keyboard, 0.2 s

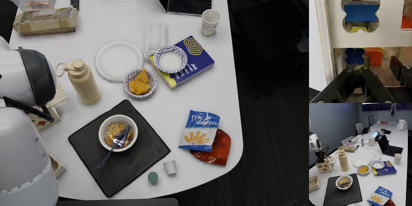R -523 986 468, 0 100 0, 48 0 -88, 38. Camera 1087, 0 90 45, 100 0 0

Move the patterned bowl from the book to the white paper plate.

> r15 x1
